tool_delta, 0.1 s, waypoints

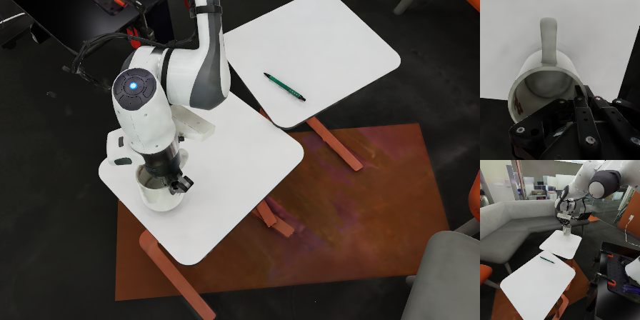R -149 959 423, 5 100 -5, 79 -6 -61, 6. Camera 1076, 0 89 45, 100 0 0

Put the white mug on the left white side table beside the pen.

R504497489501500501494
